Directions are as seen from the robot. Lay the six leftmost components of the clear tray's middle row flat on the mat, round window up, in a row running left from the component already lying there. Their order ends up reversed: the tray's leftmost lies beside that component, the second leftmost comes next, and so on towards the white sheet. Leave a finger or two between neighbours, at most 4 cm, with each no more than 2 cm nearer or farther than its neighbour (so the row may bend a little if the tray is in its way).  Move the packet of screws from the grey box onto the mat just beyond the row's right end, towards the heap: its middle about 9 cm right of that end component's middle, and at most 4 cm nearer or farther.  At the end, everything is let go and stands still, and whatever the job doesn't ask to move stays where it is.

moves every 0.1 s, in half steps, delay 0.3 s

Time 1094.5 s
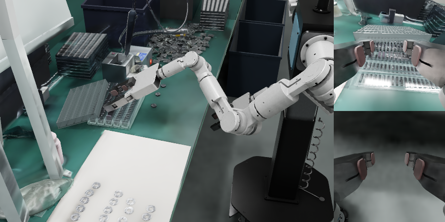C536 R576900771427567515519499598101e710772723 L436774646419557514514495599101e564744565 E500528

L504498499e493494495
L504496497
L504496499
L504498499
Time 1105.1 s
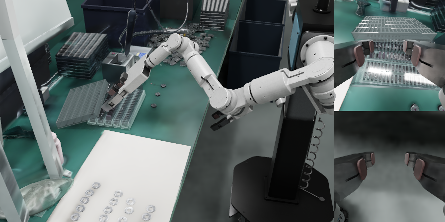C536 R577900771427567515520499598101e710772723 L434771647427567513513496599091e554727567 E500528

L511492482503502526493
L509502486502502518500e540568478
L506510480500500518488e550572486
L509506482502500522487
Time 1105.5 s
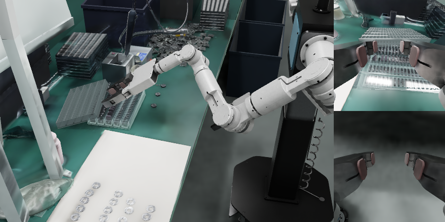C536 R577900771427567515520499598101e710772723 L436770644418556514514496599082e559739560 E500528

L507506484500502518500
L505508483499502515485e546550483
L503506483499502516487e553554488
L505512485501500514500
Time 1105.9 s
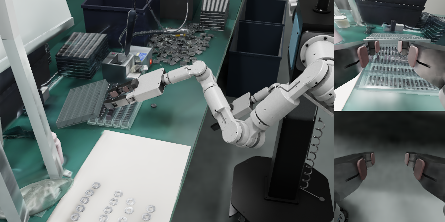C536 R576900771427567515520499598101e710772723 L436771639410541515515499599057e569753553 E500528

L503510485498500513500
L502506489498502509500
L500504492500502508485e536528497
L500504488500500512484e543532500
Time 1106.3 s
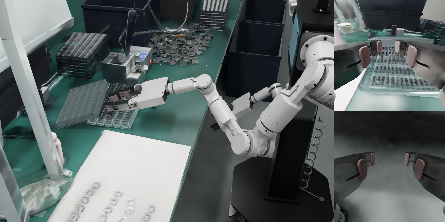C536 R576900771427567515520499598101e710772723 L437770637406531516516500599053e576761549 E500528

L502508487500500510500
L502508489498500509500
L500504492498500511505
L501504494500502508500e526516495
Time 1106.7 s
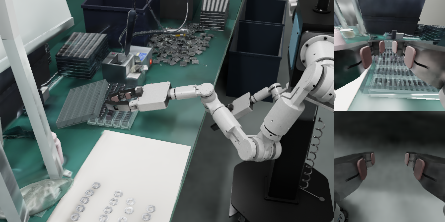C536 R576900771427567515520499598101e710772723 L437771636405525517518500598031e581765547 E500528

L501504494499500504500e523514502
L501506494498500502495
L500504500
L498504498
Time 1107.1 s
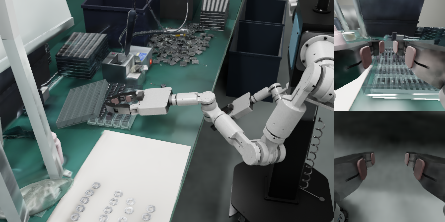C536 R576900771427567515520499598101e710772723 L437772633403519516517502599036e584767545 E500528

L500504498500500502505
L500504498500500502505e511506506
L500506498e512506508
L500506498
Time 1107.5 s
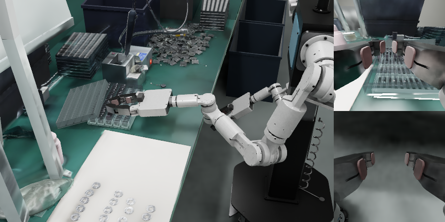C536 R576900771427567515520499598101e710772723 L437773633403518517518502598032e586768545 E500528

L500504500
L500504498500500500506
L500504498
L500504498
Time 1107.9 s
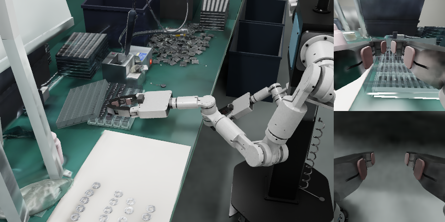C536 R576900771427567515520499598101e710772723 L437774633403518517518502598033e587769545 E500528

hold
hold
L500500502498500502505
hold
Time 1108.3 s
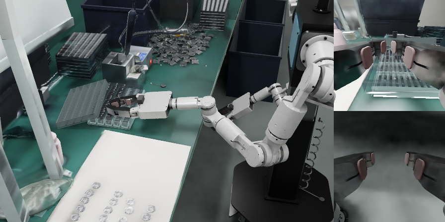C536 R576900771427567515520499598101e710772723 L437775633403518517518502598025e587769545 E500528

hold
hold
L500498500500500500505
L500498500500500500505
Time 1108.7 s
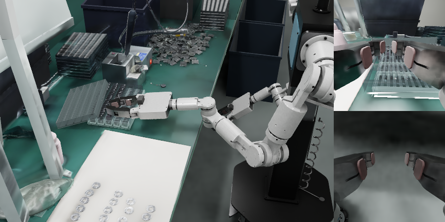C536 R576900771427567515520499598101e710772723 L437775633403517517518502598025e588769545 E500528

hold
hold
hold
hold
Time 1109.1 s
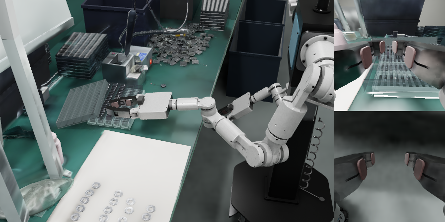C536 R576900771427567515520499598101e710772723 L437775633403517517518502598031e588769545 E500528

L500500500500500500505
hold
hold
hold
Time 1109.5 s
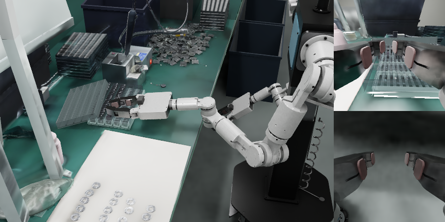C536 R576900771427567515520499598101e710772723 L437775633403517517518502598032e588769545 E500528

L500500500500500500506
L500500500500500500505
hold
hold
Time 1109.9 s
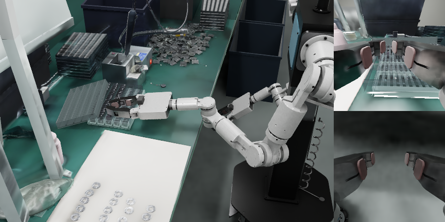C536 R576900771427567515520499598101e710772723 L437775633403517517518502598033e588769545 E500528

hold
L500500500500500500505
hold
hold
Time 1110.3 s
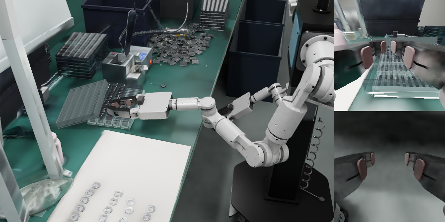C536 R576900771427567515520499598101e710772723 L437775633403517517518502598032e588769545 E500528

hold
hold
L500500500500500500506
hold
